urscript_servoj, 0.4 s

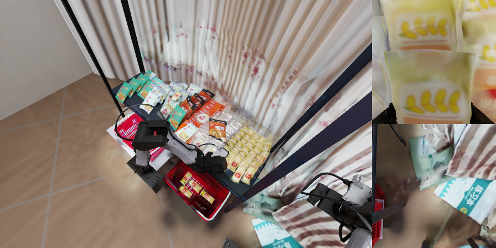R joints -13 78 98 -85 -6 -11, 275 -354 306, 45 1 -89, -1 -100 -1, 94. L joints -56 104 51 -2 -31 -39, 297 21 40, 70 -13 -70, -15 -99 3, 43. Camera -85 -67 867, 45 38 -81, 65 -76 0
servoj([-0.2319, 1.3527, 1.7173, -1.4766, -0.1035, -0.1943]) # right
rq_move(0) # right
servoj([-0.9818, 1.8129, 0.8881, -0.0294, -0.5486, -0.6721]) # left
rq_move(139) # left

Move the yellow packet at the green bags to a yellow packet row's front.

servoj([-0.9756, 1.8382, 0.9038, 0.0108, -0.6109, -0.6712]) # left
rq_move(112) # left
